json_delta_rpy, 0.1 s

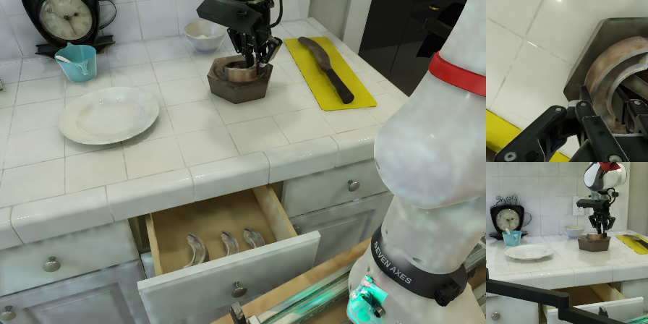R 518 -50 285, 1 -10 -100, 94 34 -2, 27. Camera -130 374 714, 62 -38 -69, -51 -86 1

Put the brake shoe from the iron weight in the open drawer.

{"arm": {"position": {"x": -10.4, "y": 13.5, "z": 9.3}, "rotation": {"roll": -0.9, "pitch": 0.7, "yaw": 3.4}, "grip": 0.00}}
